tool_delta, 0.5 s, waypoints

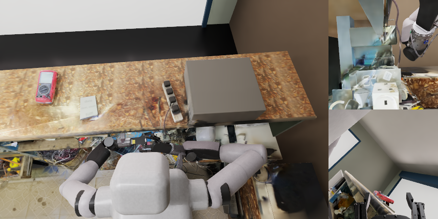R -93 862 226, -86 -51 5, 41 -62 67, 70. L -69 1113 320, 99 -5 9, 9 1 -100, 62. Camera 1218, 0 91 42, 100 0 0

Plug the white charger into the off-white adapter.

R500500500500500500501 L500500479500500500501
